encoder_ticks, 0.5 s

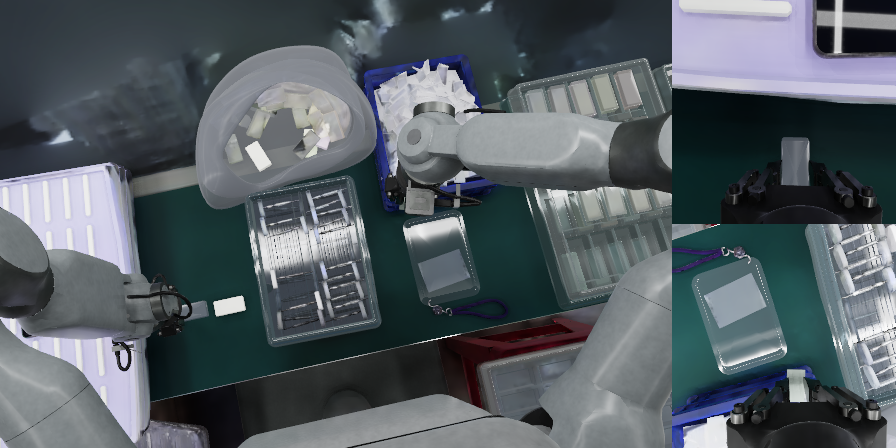R joints 50 51 -113 106 -1 12 -50, 400 -187 129, -2 0 -100, 27 96 -1, 19. L joints 133 70 -29 -111 110 -7 3, 299 281 21, 0 1 -100, 100 0 0, 31. Camera 171 -5 1231, 19 -4 -98, -21 -98 0
2621,2626,764,3255,2032,2190,1479,19,3565,2842,1719,788,3305,1970,2080,31

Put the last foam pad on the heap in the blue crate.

2616,2600,750,3017,1999,2424,1511,9,3565,2842,1719,788,3305,1970,2080,19
